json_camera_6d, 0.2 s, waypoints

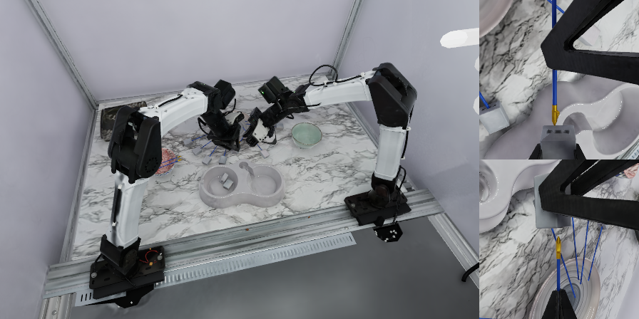R 23 -90 905, -70 45 56, -68 -67 -31, 1. L -18 -38 864, 41 59 70, 83 8 -55, 23. Camera 768, 0 -60 -80
{"right": {"position": [0.023, -0.090, 0.905], "rotation": [-0.238, 0.590, -0.772, -0.675, -0.671, -0.306], "gripper": 0.001}, "left": {"position": [-0.018, -0.038, 0.864], "rotation": [0.381, -0.805, 0.455, 0.830, 0.082, -0.551], "gripper": 0.023}}

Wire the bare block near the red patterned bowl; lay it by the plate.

{"right": {"position": [0.023, -0.087, 0.904], "rotation": [-0.254, 0.585, -0.770, -0.673, -0.679, -0.294], "gripper": 0.000}, "left": {"position": [-0.019, -0.038, 0.864], "rotation": [0.380, -0.804, 0.457, 0.831, 0.080, -0.550], "gripper": 0.010}}
